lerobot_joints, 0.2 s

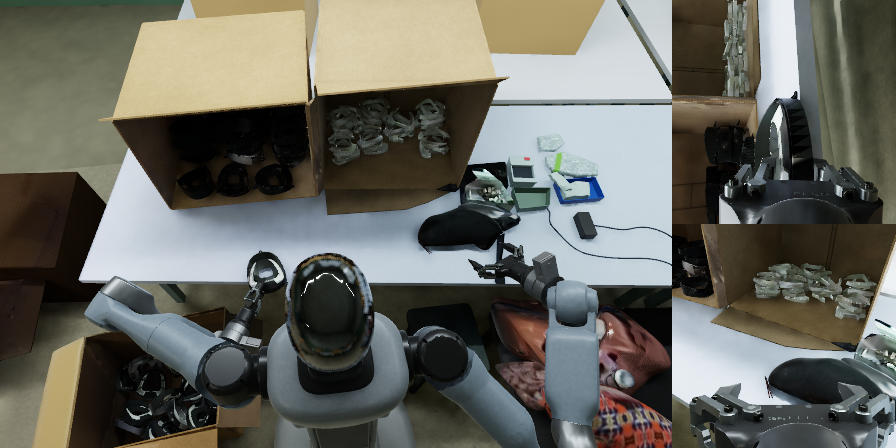R joints -128 51 109 123 50 -34 -51, 306 -451 259, 76 30 -57, 38 -92 3, 103. L joints 159 35 -46 -114 -12 30 -73, 390 215 18, 89 -37 -27, -25 11 -96, 37. Camera -189 -1 1303, 52 -4 -85, -11 -99 -2
{"right_j1.pos": -127.5, "right_j2.pos": 50.9, "right_j3.pos": 109.4, "right_j4.pos": 122.8, "right_j5.pos": 50.0, "right_j6.pos": -34.3, "right_j7.pos": -50.7, "right_grip.pos": 100, "left_j1.pos": 158.9, "left_j2.pos": 34.8, "left_j3.pos": -45.5, "left_j4.pos": -113.6, "left_j5.pos": -12.4, "left_j6.pos": 30.0, "left_j7.pos": -73.1, "left_grip.pos": 36}

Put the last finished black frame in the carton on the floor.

{"right_j1.pos": -127.5, "right_j2.pos": 50.9, "right_j3.pos": 109.4, "right_j4.pos": 122.8, "right_j5.pos": 50.0, "right_j6.pos": -34.3, "right_j7.pos": -50.7, "right_grip.pos": 100, "left_j1.pos": 150.2, "left_j2.pos": 31.5, "left_j3.pos": -39.9, "left_j4.pos": -118.9, "left_j5.pos": -9.9, "left_j6.pos": 30.3, "left_j7.pos": -70.2, "left_grip.pos": 0}
